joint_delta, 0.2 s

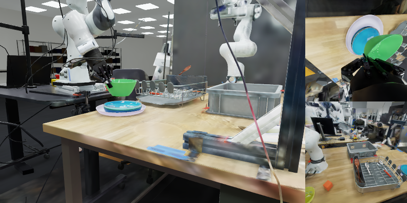R joints -18 14 -9 -146 75 150 -92, 416 -166 137, 36 32 -88, 3 94 35, 4. Camera 1098 -900 237, -52 84 -18, 85 53 0

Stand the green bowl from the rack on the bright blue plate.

R493523503523524492468496
